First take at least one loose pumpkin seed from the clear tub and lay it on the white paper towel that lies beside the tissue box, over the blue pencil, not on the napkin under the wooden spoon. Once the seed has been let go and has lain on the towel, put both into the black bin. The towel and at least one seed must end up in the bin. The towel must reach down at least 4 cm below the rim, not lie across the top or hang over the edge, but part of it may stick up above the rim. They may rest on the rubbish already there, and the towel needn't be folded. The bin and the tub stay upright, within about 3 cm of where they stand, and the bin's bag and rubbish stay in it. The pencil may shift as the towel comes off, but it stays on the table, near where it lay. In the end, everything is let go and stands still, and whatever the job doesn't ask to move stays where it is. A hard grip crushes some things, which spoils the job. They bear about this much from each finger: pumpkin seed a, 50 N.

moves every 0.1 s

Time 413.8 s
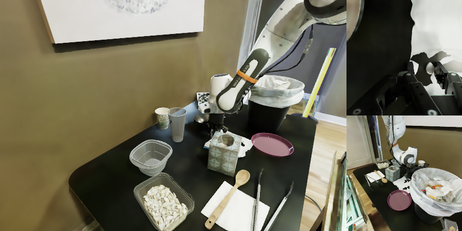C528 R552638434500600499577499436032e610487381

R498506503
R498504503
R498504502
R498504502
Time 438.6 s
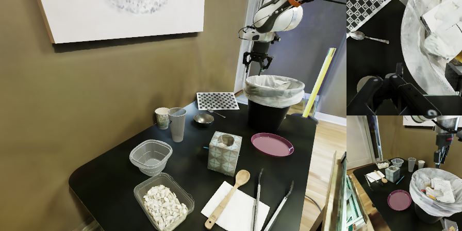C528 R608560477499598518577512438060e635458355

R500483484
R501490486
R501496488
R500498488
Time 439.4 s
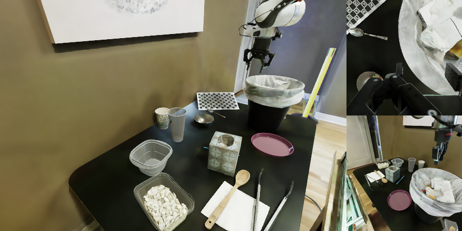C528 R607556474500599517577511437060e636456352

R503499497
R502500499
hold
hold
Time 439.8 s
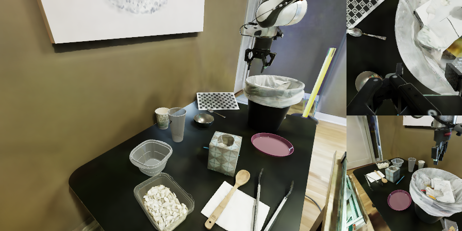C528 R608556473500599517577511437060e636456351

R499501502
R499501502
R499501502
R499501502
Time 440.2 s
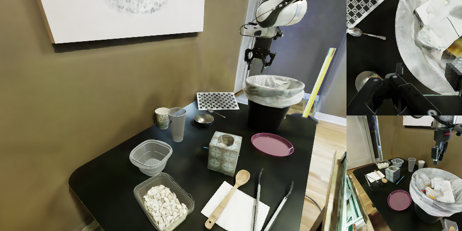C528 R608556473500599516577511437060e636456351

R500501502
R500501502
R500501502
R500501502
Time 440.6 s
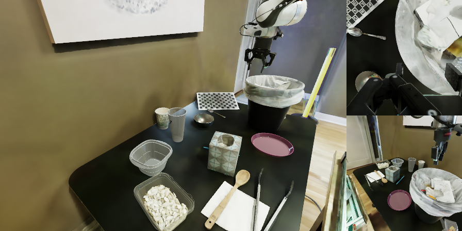C528 R608556473500599516577511437060e636456351

R500501502
R500501502
R499501502
R499501502
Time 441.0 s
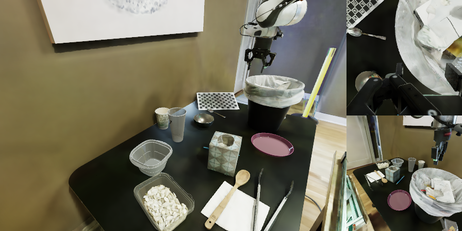C528 R608556473500599516577511437060e636456351

R499501502
R499500502
R499500502
R499500502
R499499502
done
